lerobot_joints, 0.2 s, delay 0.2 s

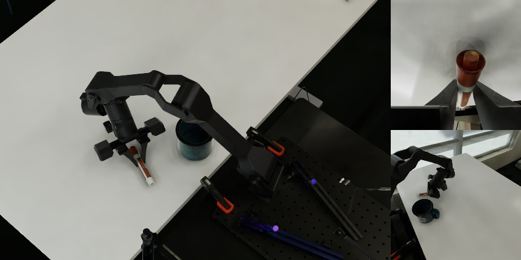R joints 15 138 103 -85 -20 33, 309 142 16, -54 21 -82, -39 -92 3, 15. Camera -233 573 1325, 32 -40 -86, -78 -63 0
{"j1.pos": 14.7, "j2.pos": 137.8, "j3.pos": 102.9, "j4.pos": -85.0, "j5.pos": -19.7, "j6.pos": 32.7, "grip.pos": 17}

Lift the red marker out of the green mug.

{"j1.pos": 14.7, "j2.pos": 138.2, "j3.pos": 102.5, "j4.pos": -84.4, "j5.pos": -19.6, "j6.pos": 32.6, "grip.pos": 12}
